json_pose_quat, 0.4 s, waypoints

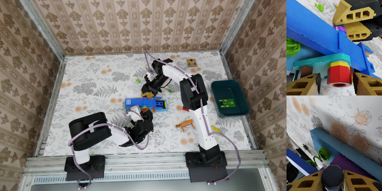R 358 -9 65, -35 66 -67, 1 -71 -70, 21. L 258 -5 60, 91 -21 -37, 3 -83 56, 40. Camera -138 -9 939, 49 1 -87, -3 -100 -2
{"right": {"position": [0.358, -0.009, 0.065], "rotation": [0.374, -0.910, -0.071, 0.164], "gripper": 0.021}, "left": {"position": [0.258, -0.005, 0.060], "rotation": [0.238, 0.809, 0.171, 0.510], "gripper": 0.040}}

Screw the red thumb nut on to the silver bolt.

{"right": {"rotation": [0.374, -0.910, -0.072, 0.164], "gripper": 0.018}, "left": {"position": [0.257, -0.007, 0.063], "rotation": [0.242, 0.808, 0.168, 0.511], "gripper": 0.039}}
